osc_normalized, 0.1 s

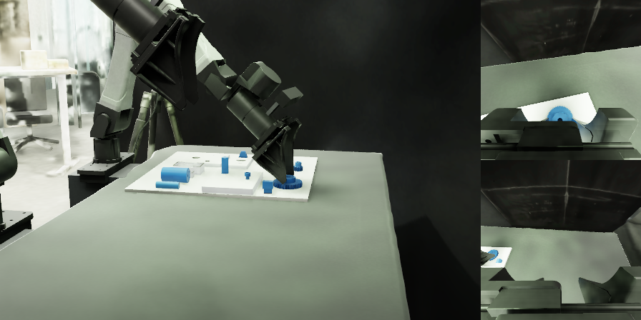R 337 -243 236, 75 2 -66, 3 -100 1, 73. L 444 152 29, 72 -16 -67, -21 -98 0, 50. Camera 558 -1025 333, -17 96 -22, 98 18 0

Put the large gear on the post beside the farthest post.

[0.000, 0.000, 0.000, 0.000, 0.000, 0.000, -0.98, 0.009, 0.005, 0.007, -0.003, -0.004, 0.006, -0.34]
